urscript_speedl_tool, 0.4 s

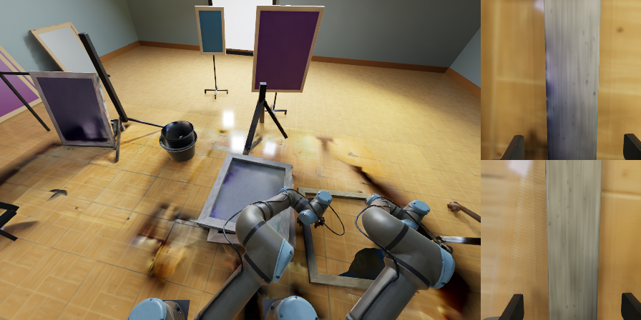R 891 1115 482, 0 100 0, 99 0 -11, 87. L 431 1109 529, 0 100 0, 99 0 -11, 88. Camera 1145, 1 71 70, 100 -2 0

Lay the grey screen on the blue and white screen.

speedl(in_tool([0.001, 0.001, -0.061, 0.00, 0.00, 0.00]), a=5) # right
rq_move(1) # right
speedl(in_tool([-0.002, -0.002, -0.059, 0.00, 0.00, 0.00]), a=5) # left
rq_move(0) # left
